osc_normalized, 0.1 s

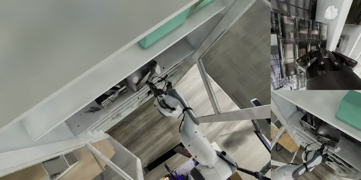R 836 -62 43, 93 9 -35, -34 -11 -94, 19. Camera 608 194 1124, 21 -13 -97, -54 -84 0

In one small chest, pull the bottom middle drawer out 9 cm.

[0.005, 0.001, 0.008, 0.000, -0.004, 0.003, 1.00]
